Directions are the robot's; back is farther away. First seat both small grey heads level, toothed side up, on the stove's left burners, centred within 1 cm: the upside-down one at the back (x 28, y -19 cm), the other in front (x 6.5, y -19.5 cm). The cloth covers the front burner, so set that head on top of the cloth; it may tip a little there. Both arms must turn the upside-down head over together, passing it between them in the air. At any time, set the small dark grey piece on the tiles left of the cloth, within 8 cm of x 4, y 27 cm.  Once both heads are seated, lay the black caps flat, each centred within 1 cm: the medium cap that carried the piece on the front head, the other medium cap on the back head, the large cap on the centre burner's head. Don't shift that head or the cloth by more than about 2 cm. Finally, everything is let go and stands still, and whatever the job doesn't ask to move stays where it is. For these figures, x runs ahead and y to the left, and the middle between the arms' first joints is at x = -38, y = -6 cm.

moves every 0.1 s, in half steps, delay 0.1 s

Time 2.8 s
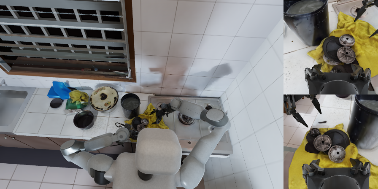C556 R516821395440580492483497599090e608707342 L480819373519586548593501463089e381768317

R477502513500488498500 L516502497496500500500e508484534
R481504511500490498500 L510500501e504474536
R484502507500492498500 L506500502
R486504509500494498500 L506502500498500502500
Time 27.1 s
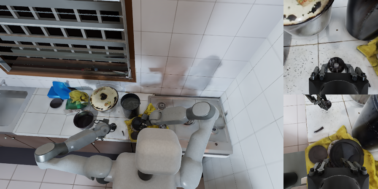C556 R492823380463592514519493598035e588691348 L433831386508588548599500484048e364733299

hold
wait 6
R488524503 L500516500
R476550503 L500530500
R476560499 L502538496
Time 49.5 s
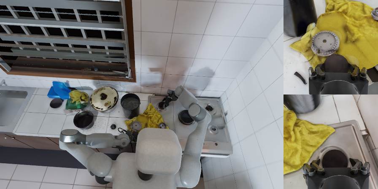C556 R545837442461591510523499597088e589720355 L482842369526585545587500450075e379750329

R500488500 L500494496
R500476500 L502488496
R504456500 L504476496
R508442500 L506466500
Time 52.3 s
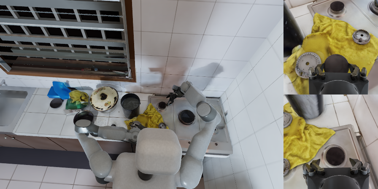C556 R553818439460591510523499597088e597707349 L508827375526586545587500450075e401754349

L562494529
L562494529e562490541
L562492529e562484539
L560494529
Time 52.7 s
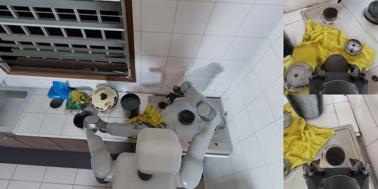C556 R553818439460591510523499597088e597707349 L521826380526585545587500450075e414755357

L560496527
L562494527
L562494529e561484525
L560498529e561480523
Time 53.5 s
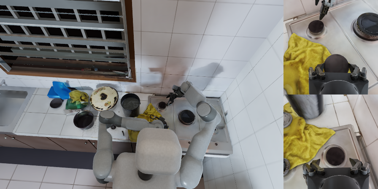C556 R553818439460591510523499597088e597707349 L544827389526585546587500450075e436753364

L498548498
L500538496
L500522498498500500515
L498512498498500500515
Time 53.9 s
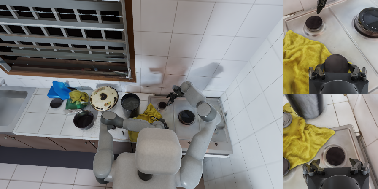C556 R553818439460591510523499597088e597707349 L544834389526585545587500450075e438756364

L498506498498500500513
L498504498500500500505
L498504498
L498506498
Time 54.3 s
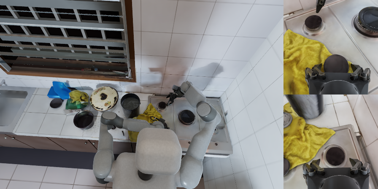C556 R553818439460591510523499597088e597707349 L544834389526585545587500450088e438756363

L498504498
L498492498
L498478500
L498460496
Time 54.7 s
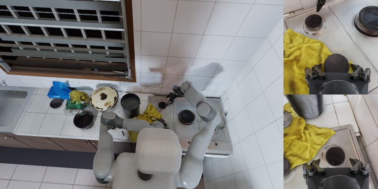C556 R553818439460591510523499597088e597707349 L544834388526586545587500450088e437756364

L496446496
L489442485
L483444479
L480446473e480456509
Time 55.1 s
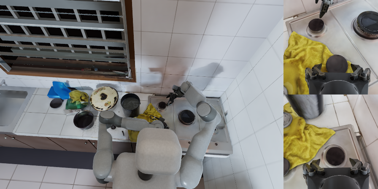C556 R553818439460591510523499597088e597707349 L541823386525586545587500451088e435751365

L480448471e483448511
L476448473
L474452471
L487468483
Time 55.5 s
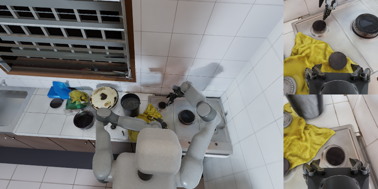C556 R553818439460591510523499597088e597707349 L536814380525586545587500451088e431744366

L500484494e498474504
Le502478504
hold
hold
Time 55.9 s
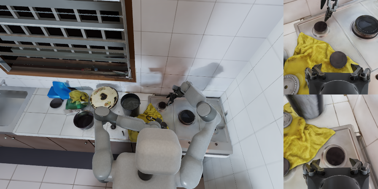C556 R553818439460591510523499597088e597707349 L535812380525585545587500451088e430741366

hold
hold
hold
hold
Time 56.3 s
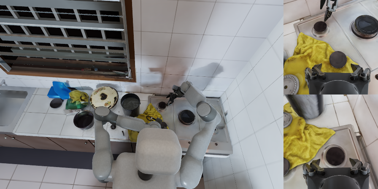C556 R553818439460591510523499597088e597707349 L536812380526585545587500450088e430741366

hold
hold
hold
hold
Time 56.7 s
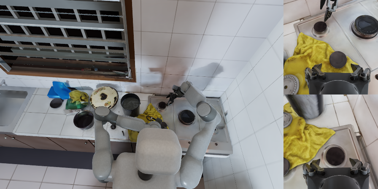C556 R553818439460591510523499597088e597707349 L536812379526585545587500450088e430741366

hold
hold
hold
hold
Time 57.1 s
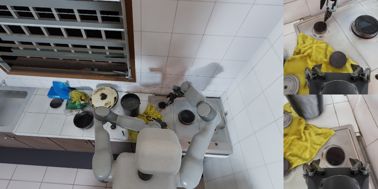C556 R553818439460591510523499597088e597707349 L536812379526585545587500450088e430741366

done
